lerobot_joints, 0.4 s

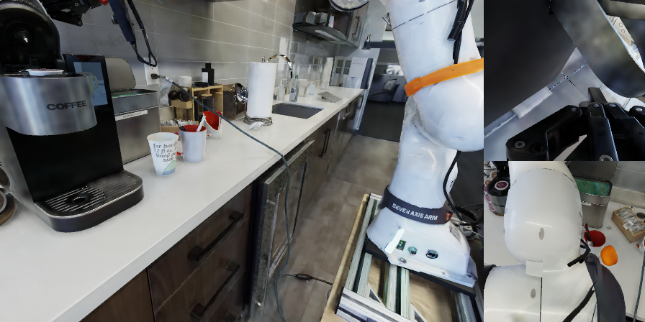R joints 15 26 12 -76 60 144 -28, 754 421 408, 42 81 -41, -41 57 71, 0. Camera 80 629 342, 50 -77 -41, -82 -56 6
{"j1.pos": 14.6, "j2.pos": 26.2, "j3.pos": 11.8, "j4.pos": -76.0, "j5.pos": 60.0, "j6.pos": 144.2, "j7.pos": -28.0, "grip.pos": 0}

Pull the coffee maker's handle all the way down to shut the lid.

{"j1.pos": 15.6, "j2.pos": 27.6, "j3.pos": 11.3, "j4.pos": -73.6, "j5.pos": 59.1, "j6.pos": 144.3, "j7.pos": -27.1, "grip.pos": 0}
